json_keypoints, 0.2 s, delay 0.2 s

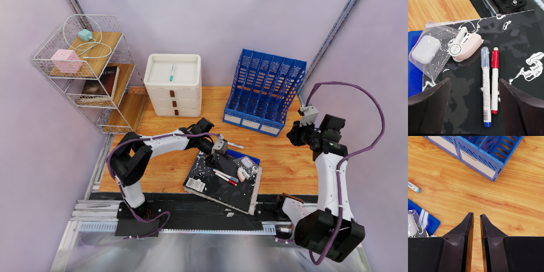R 293 -349 195, 79 21 -58, 26 -97 0, 9. L 187 -68 113, -45 -82 -35, -89 46 6, 56. Camera -114 11 860, 51 2 -86, 2 -100 -1
{"right": {"points": [199.0, -373.6, 265.0, 289.6, -334.6, 195.2, 297.1, -362.6, 195.1]}, "left": {"points": [240.3, 31.1, 154.5, 153.2, -50.5, 115.0, 220.2, -85.1, 110.8]}}

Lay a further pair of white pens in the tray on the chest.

{"right": {"points": [199.0, -373.6, 265.0, 289.7, -334.9, 195.2, 297.0, -362.4, 195.2]}, "left": {"points": [227.1, 40.9, 142.3, 135.3, -36.7, 105.1, 201.1, -71.6, 92.3]}}
